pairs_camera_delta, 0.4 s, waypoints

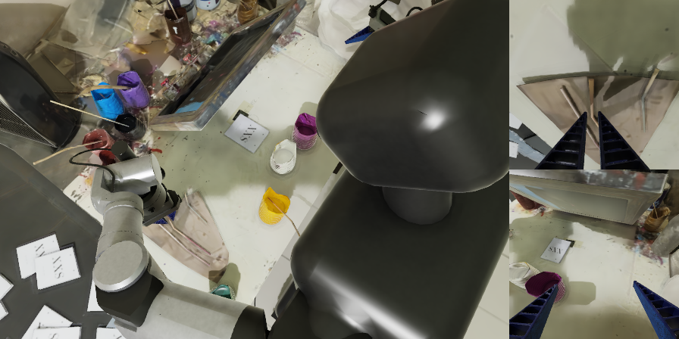R 239 -297 878, -80 2 60, 24 -91 34, 103. L -242 141 937, 5 41 91, 86 -49 17, 16. Camera 958, 0 -35 -94

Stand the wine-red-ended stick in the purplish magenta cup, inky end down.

L: position x=+0 y=+6 z=+12 rotation rx=-0.1 ry=-0.1 rz=-0.1 grip=+1
